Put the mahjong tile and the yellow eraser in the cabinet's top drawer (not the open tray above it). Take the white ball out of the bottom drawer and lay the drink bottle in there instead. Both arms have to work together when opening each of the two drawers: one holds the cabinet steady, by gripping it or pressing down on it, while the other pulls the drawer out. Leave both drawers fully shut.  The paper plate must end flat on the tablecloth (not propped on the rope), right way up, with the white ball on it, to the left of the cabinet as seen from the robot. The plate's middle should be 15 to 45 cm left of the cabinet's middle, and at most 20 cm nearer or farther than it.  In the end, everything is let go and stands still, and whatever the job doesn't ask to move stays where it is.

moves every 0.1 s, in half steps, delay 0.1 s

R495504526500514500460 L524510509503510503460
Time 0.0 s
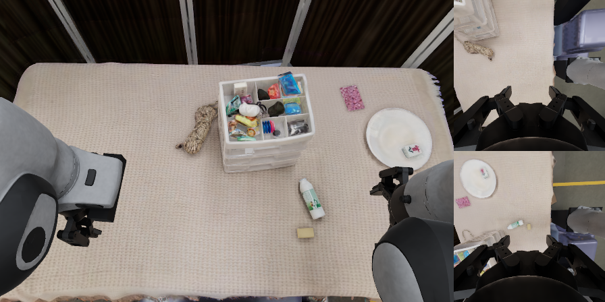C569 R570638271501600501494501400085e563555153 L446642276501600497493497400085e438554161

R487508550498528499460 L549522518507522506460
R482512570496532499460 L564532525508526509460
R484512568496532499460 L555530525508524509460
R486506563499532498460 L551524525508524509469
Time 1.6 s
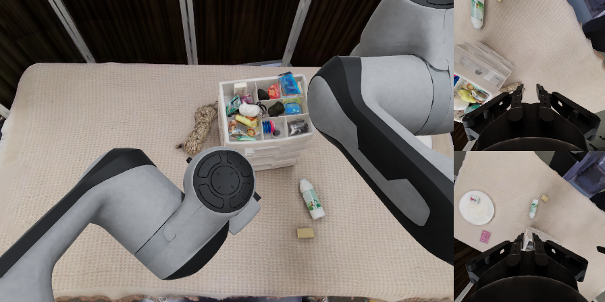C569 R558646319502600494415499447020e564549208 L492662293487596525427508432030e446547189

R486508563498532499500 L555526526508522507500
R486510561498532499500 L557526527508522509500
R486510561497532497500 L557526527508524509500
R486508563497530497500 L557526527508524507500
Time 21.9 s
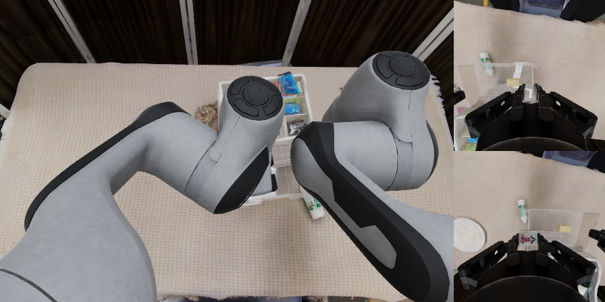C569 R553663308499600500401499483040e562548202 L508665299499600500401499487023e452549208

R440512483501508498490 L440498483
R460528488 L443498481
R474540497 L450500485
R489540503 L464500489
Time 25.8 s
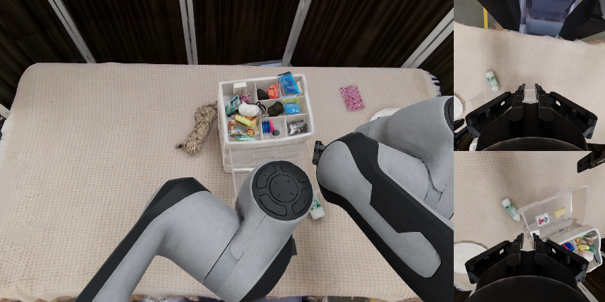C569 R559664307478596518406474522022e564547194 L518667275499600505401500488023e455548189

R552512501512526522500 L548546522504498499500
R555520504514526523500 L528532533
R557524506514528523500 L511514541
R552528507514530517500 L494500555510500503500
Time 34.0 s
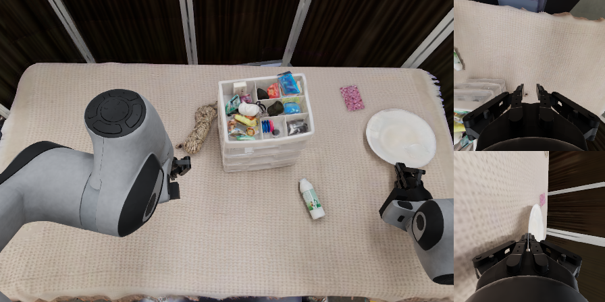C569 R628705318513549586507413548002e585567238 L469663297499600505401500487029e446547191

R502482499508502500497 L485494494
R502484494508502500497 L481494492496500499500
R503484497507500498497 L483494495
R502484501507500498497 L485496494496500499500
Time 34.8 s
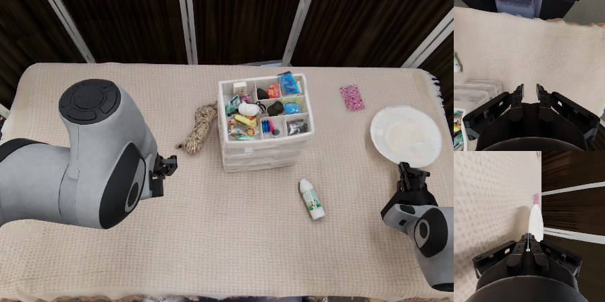C569 R628700317514542590507409542002e585565236 L463662296500600501401500487029e446547190

R502496501 L497498497
hold
hold
hold
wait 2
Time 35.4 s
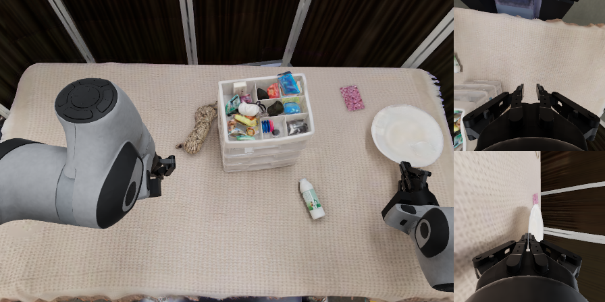C569 R628700317514542590507409541002e585564235 L462662296500600500401500487029e445547190

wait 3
R482496476502484501497
R466492453502468501497
R463490435501462502497
R467488440502464501497
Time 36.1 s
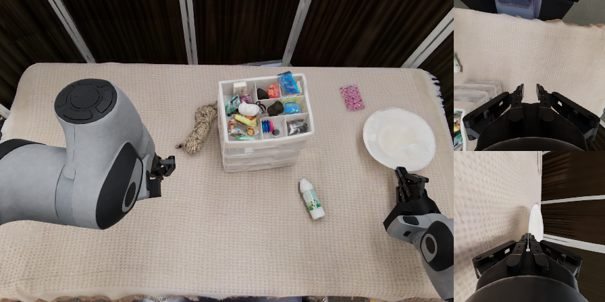C569 R623699311501541591501409541002e586563232 L462662296500600500401500487029e445547189

R459490448499462502497
R458492444499462502497
R462488443499462502497
R460490445499462502497
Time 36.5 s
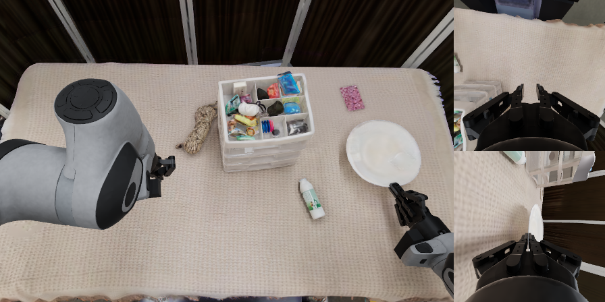C569 R615697300475541588489409539002e589561227 L462662296500600500401500487029e445547189

R456492450499462502497
R456492452499464502497
R458494452500464500497
R455494454500462500497
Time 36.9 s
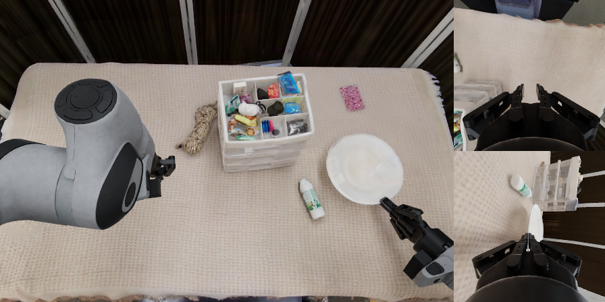C569 R605695289452541578479409535002e591560224 L462662296500600500401500487029e445547189

R454494459499462502497
R455494462498462499497
R452496463498468499497
R450496465499472502497
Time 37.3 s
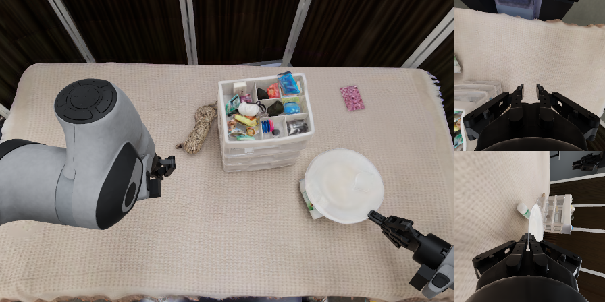C569 R595694281433541562470409528002e591559223 L462662296500600500401500487029e445547189

R443498469499480502497
R442500471498486499497
R436498475499490498497
R436498477498490499497
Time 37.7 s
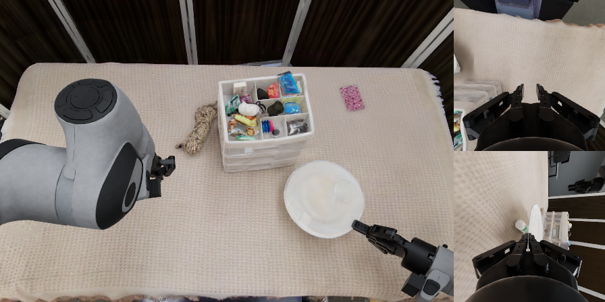C569 R583693275425540552468408523002e589558222 L462662296500600500401500487029e445547189

R436500483500488500497
R437504488500488500497
R435504494498490499497
R435504495499490498497
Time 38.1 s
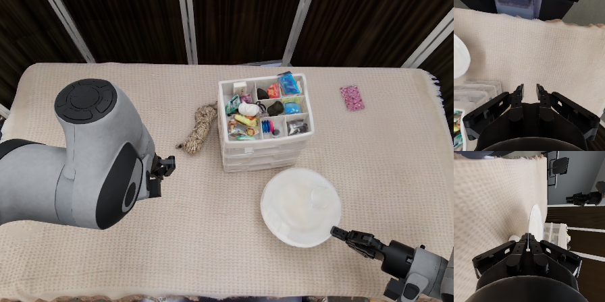C569 R569693271420539545466408520002e584556220 L462662296500600500401500487029e445547189

R434504497499490498497
R434504497498490499497
R435506500500490500497
R435506500501490498497
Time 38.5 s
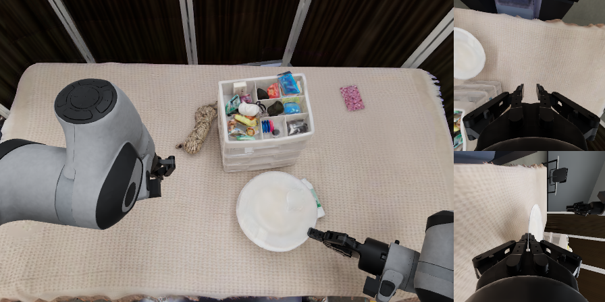C569 R555693270417540539464408518002e580555220 L462662296500600500401500487029e445547189

R435506502499490498497
R435504502498490499497
R436504504500490500497
R437506502500490500497
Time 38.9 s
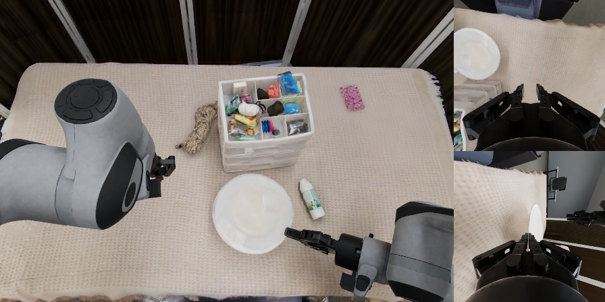C569 R541694271414540532463408514002e575554222 L462662296500600500401500487029e445547189

R434510504498498499497
R435510508498504499497
R435510508499506498497
R435508508501506498497
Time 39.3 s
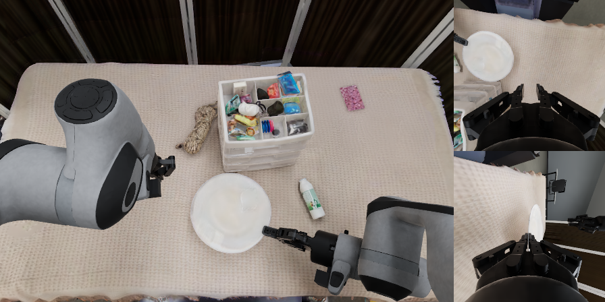C569 R527695272414540531463408514002e570555223 L462662296500600500401500487029e445547189

R435508510501508498497
R435510510498506499497
R434512512498506499497
R435512516500506500497
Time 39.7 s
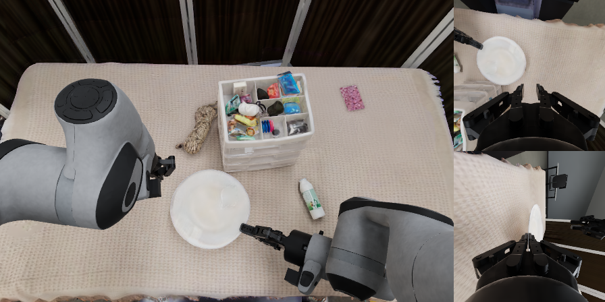C569 R513696274415540535463408516002e563555224 L462662296500600500401500487029e445547189

R436512513501506498497
R436510513499506498497
R435510514498506499497
R433510514500506500497
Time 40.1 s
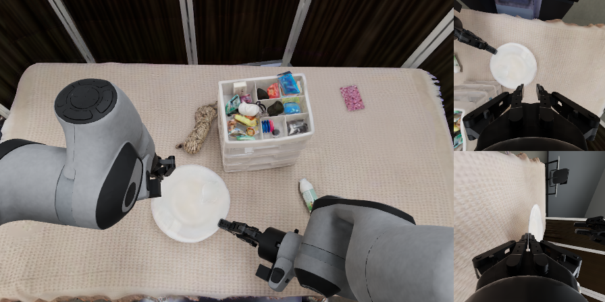C569 R499697276417540539464408518002e557557227 L462662296500600500401500487029e445547189

R435512514500506500497
R438512513499506498497
R460508509
R469512507499504498497
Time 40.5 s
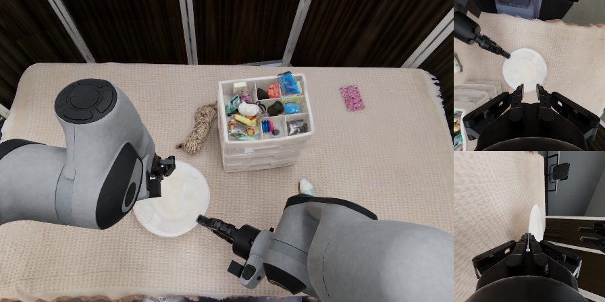C569 R486699279419540542464408519002e552559229 L462662296500600500401500487029e445547189

R472516509
R465520504500502500497
R479524502498502499497
R497524503497502497497
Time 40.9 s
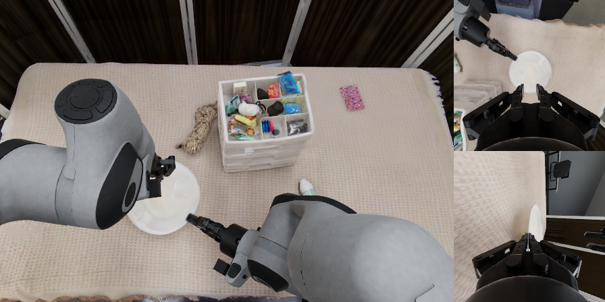C569 R480701280420541543465409520002e549562232 L462662296500600500401500487029e445547189

R501524502
R497518503
R498514499
R500514500497500495497
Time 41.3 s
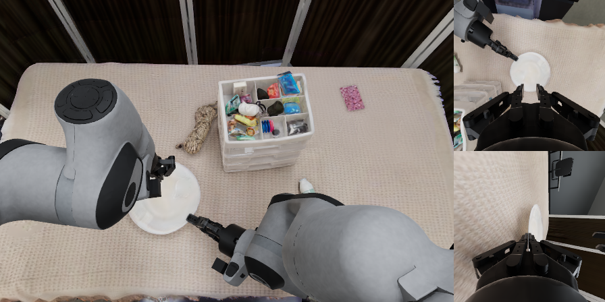C569 R480705280420542544463409521002e548564235 L462662296500600500401500487029e445547189

R500516500496500493497
R498516501496500493497
R496510499
R498508499
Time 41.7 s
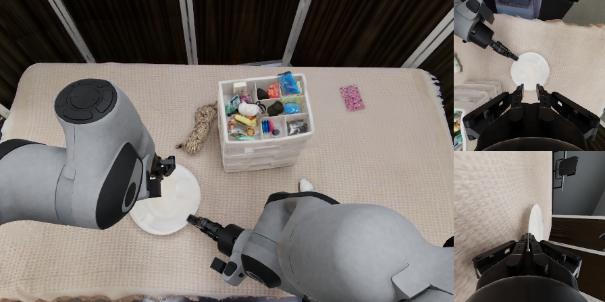C569 R480707280422546543460411523002e547564235 L462662296500600500401500487029e445547189

R498506499499500498519
R498508499499500498519
R498506499498500499517
R498504499500500500509
